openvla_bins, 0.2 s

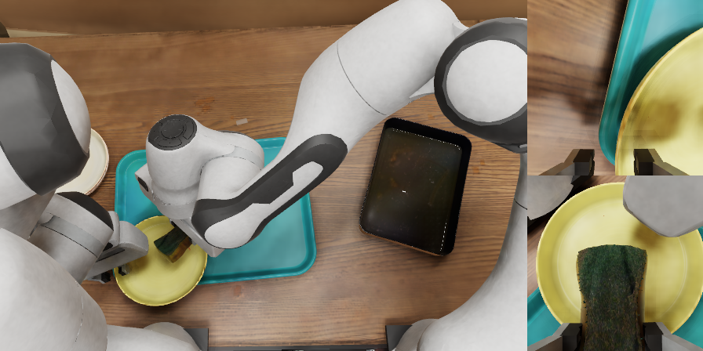R -152 104 859, -8 59 80, -73 -58 35, 41. L -291 190 864, 31 57 76, 92 -38 -10, 28. Camera 905, -3 -36 -93

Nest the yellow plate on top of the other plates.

128 128 128 128 128 128 0 128 128 128 128 128 128 93
